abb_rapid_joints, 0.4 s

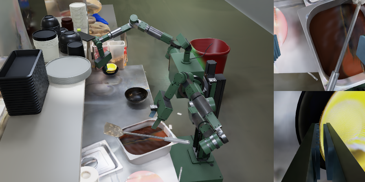R joints 23 66 -46 -59 115 87 72, 549 -499 79, -13 -29 -95, -73 -61 29, 5. L joints -81 16 23 -131 -123 104 -58, 299 487 308, 41 0 -91, -1 -100 0, 85. Camera 500 1560 1243, -9 -82 -56, -99 11 0
T_ROB_R: MoveAbsJ [23.5,66.1,-45.7,-59.3,114.8,87.0,71.9], vmax, fine, tool0;
T_ROB_R: g_MoveTo 4.8;
T_ROB_L: MoveAbsJ [-81.4,16.2,23.0,-130.9,-122.8,103.9,-57.9], vmax, fine, tool0;
T_ROB_L: g_MoveTo 85.3;

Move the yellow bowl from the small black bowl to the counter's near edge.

T_ROB_R: MoveAbsJ [32.7,63.2,-45.6,-70.4,116.5,89.9,76.8], vmax, fine, tool0;
T_ROB_R: g_MoveTo 0.0;
T_ROB_L: g_MoveTo 85.8;
